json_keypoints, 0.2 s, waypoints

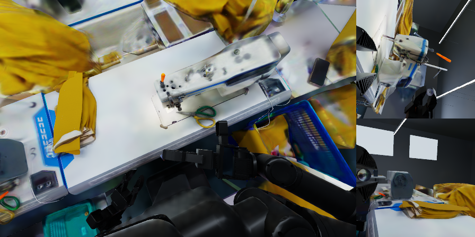R 202 -76 229, 49 87 -4, 2 -5 -100, 19. L 175 82 71, 54 -81 23, -84 -49 25, 35. Camera 204 -117 699, 19 -8 -98, -40 -92 0
{"right": {"points": [143.8, -180.9, 232.9, 202.0, -75.2, 248.1, 202.9, -77.3, 209.2]}, "left": {"points": [110.3, 179.2, 43.8, 152.2, 68.7, 78.2, 198.0, 95.3, 64.2]}}

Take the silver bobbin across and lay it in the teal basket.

{"right": {"points": [143.8, -180.9, 233.0, 202.2, -75.7, 238.6, 202.7, -76.8, 218.6]}, "left": {"points": [150.1, 104.8, 106.4, 166.1, -3.4, 163.2, 218.5, 16.0, 157.5]}}
